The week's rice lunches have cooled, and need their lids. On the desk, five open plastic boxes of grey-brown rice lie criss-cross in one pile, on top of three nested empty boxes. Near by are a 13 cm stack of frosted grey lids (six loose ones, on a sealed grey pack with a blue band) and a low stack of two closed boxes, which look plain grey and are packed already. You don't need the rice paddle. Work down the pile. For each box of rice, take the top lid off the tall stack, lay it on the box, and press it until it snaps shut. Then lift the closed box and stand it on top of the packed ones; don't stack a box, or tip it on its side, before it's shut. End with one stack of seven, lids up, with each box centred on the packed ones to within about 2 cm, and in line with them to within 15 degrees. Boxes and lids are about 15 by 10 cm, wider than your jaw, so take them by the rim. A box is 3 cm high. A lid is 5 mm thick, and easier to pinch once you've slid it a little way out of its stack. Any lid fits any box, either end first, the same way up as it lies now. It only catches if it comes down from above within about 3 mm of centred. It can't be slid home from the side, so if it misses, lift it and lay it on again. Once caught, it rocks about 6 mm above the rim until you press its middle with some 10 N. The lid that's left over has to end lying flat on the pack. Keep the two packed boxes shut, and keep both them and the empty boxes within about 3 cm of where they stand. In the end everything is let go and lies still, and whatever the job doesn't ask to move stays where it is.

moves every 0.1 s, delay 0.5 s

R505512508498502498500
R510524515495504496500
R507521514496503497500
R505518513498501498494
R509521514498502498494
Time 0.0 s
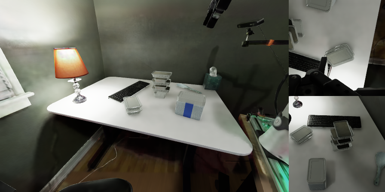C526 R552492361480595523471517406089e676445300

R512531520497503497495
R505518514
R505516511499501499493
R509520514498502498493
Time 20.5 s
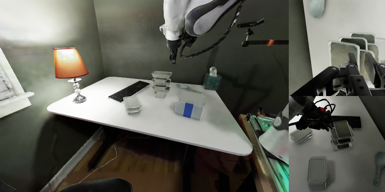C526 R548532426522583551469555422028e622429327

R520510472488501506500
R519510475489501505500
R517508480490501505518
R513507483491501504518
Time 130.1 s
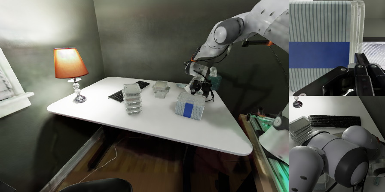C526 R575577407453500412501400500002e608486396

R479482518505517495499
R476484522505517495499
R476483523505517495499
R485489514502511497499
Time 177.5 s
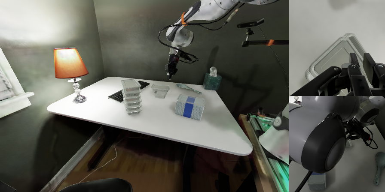C526 R543564452472587460427454449015e602457376

R487486506499502509500e497503501
R491489505499501506500e498503501
R495494503500500503500e499502501
R497498502e499501501
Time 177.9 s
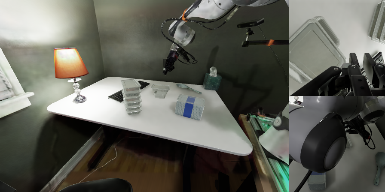C526 R534555454453577457437437454015e602458377

hold
hold
hold
hold
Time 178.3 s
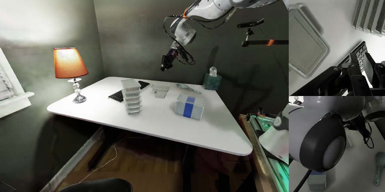C526 R530551456446572457443431456015e601459377

hold
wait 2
R505508506501499506487
R512515511502497511487
R519524517501497512489
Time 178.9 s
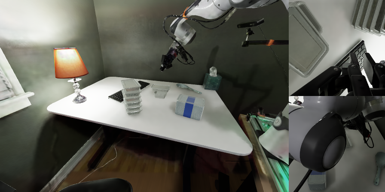C526 R530551456445572458443431456015e602459378

R519524517500497510500
R512518514501497507500
R512519513501497507500
R514521514501497508500
R516523515500497509498
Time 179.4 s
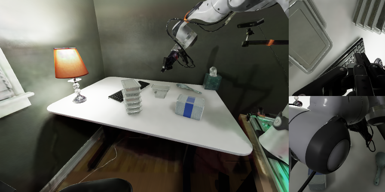C526 R535557460438566457453426453002e603463382

R515525514500496509498
R512523513501496509498
R510523513501496508498
R506514507500498505498
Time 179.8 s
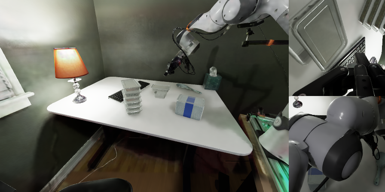C526 R540565466433560456463422450002e607473390

R500510502500498504515
R495510498501497504515
R496516498500497505513
R499515500500498505500
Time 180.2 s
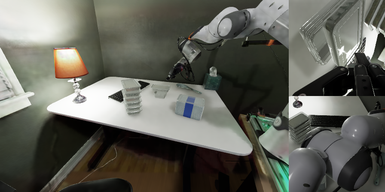C526 R546577471429552453476419447002e611486396

R500505501500499504500
R497501498
R494501496
R494502495
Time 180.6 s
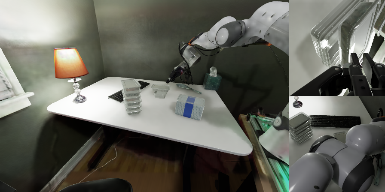C526 R546583471427548451482418446017e613494399

R494502496
R495501496
R496501496
R498500497
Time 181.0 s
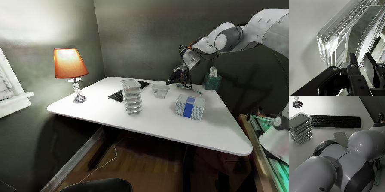C526 R545585471426545450486417446017e614499400

hold
hold
hold
hold
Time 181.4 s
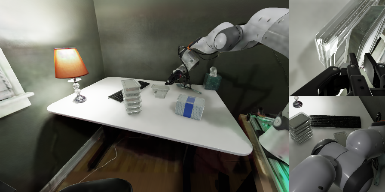C526 R543586469426545450486417446017e613498400

hold
hold
hold
hold
